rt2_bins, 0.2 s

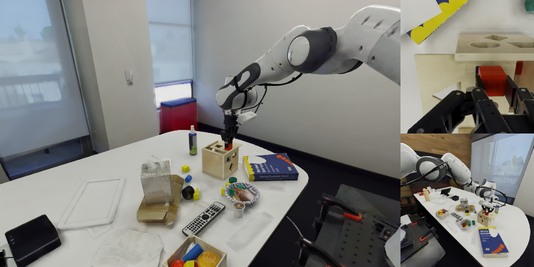R 696 -335 158, 5 1 -100, -1 100 1, 30. Camera 150 529 609, 61 -71 -36, -77 -64 -2

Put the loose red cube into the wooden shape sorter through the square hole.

0 127 128 126 128 128 128 255
